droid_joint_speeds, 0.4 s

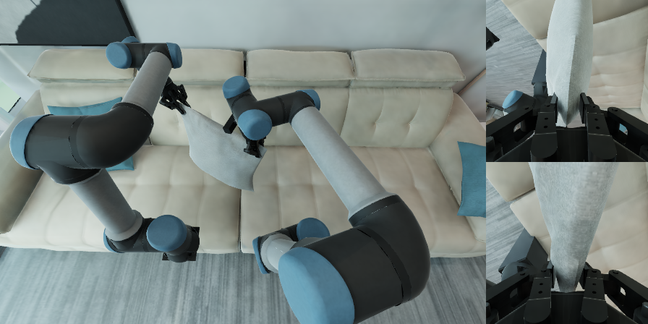R joints -161 -104 110 -84 -104 -43, 291 -68 832, -10 -30 -95, 90 -43 3, 24. L joints 181 -75 82 -65 -127 305, 478 241 860, -42 -61 -67, 89 -44 -15, 24. Camera -158 -14 1501, 51 1 -86, 2 -100 0

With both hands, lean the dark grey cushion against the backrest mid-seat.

[-0.19, 0.57, -0.43, -0.08, -0.06, -0.53, 1.00, 0.08, 0.37, -0.30, -0.02, -0.13, -0.26, 1.00]
